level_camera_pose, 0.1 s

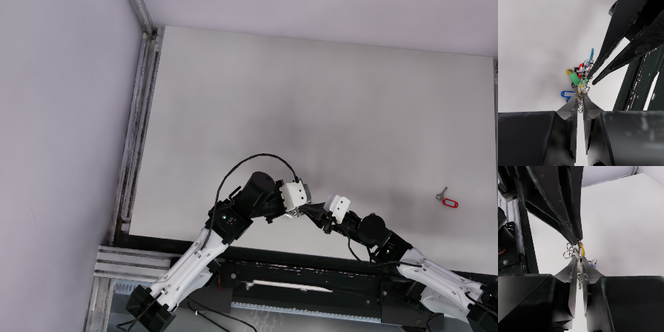R 144 1165 168, -88 13 46, 46 1 89, 1. L 101 1155 181, 78 58 22, 27 -1 -96, 3. Camera 1369, 0 97 23, 100 0 0
R536791292412513546546501589001 L525789295578558522527499404003

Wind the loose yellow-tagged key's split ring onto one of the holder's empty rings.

R536791292413513547547501588000 L525790295578559521527498404000
